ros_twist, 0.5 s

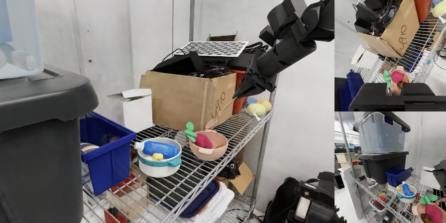R 470 -214 203, 74 -23 -64, -64 -54 -55, 3. Camera 241 291 358, 65 -67 -36, -72 -70 0

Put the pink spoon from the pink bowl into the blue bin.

twist: {linear: {x: 0.021, y: 0.108, z: 0.017}, angular: {x: -0.26, y: -0.04, z: 0.37}}
gripper: {position: 0.000}
